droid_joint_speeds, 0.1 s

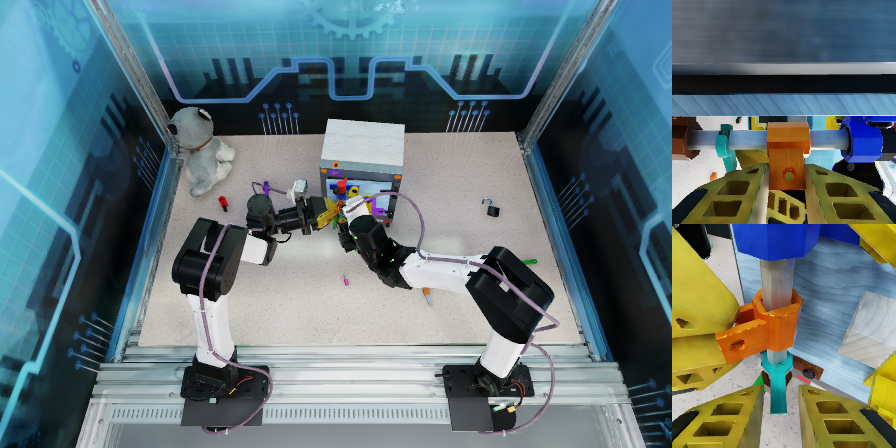R joints 48 102 54 20 23 9, 369 15 130, 83 35 -44, 41 -91 4, 17. L joints -15 114 46 71 61 -93, 379 51 161, 24 -97 1, 0 1 100, 19. Camera -151 34 984, 51 1 -86, 0 -100 -1

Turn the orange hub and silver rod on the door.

[0.08, -0.25, -0.17, -0.09, 0.08, 0.05, 0.83, 0.00, 0.01, 0.00, -0.10, 0.01, 0.14, 1.00]
